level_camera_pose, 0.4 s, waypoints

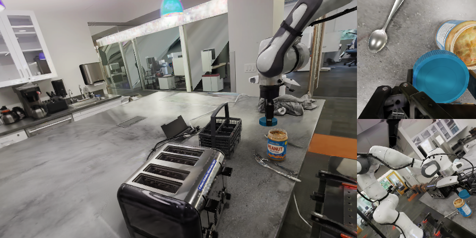R 355 355 757, 0 100 -2, -36 -1 -93, 72. Camera 502, -5 35 93, 99 14 0
R589589439500600498464499407072

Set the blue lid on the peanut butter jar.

R591587428500600499454499411031
